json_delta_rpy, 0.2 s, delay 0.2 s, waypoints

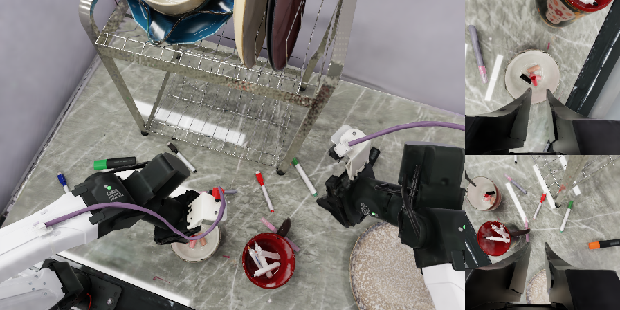R 343 -134 208, 24 67 -70, 90 -43 -10, 27. L 197 100 98, 0 -60 -80, -89 -36 27, 28. Camera 169 -9 760, 32 11 -94, 33 -94 0

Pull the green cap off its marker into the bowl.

{"right": {"position": {"x": 52.8, "y": -15.3, "z": 1.1}, "rotation": {"roll": -0.7, "pitch": 7.1, "yaw": -2.5}}, "left": {"position": {"x": 1.3, "y": -0.9, "z": 2.4}, "rotation": {"roll": -0.6, "pitch": -1.0, "yaw": 0.0}, "grip": 0.32}}
